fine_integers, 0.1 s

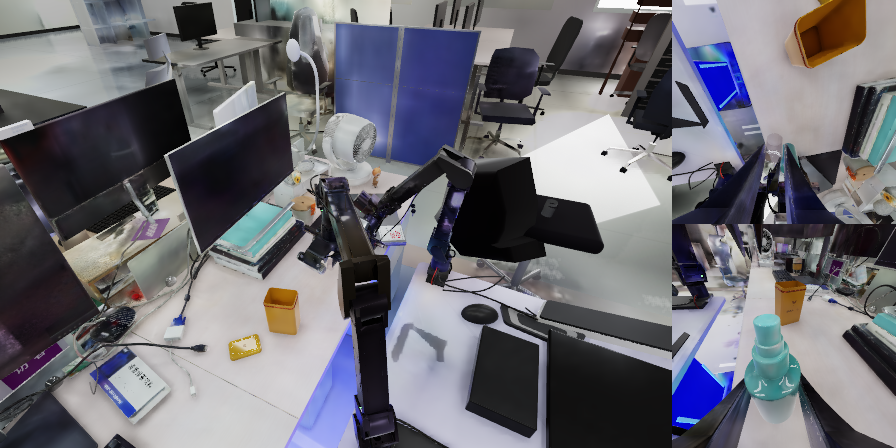R 267 -141 103, 18 92 -34, 98 -17 7, 46. L 251 16 203, 10 -4 -99, 99 -12 11, 19. Camera -49 594 825, 35 -71 -61, -90 -44 0
26719,-14063,10323,-15938,-14042,-11828,4552,25078,1599,20346,22732,20172,764,1936

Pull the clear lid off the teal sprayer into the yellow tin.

28090,-20482,10886,-18031,-11802,-13837,0,25860,2596,20347,25628,16209,641,0
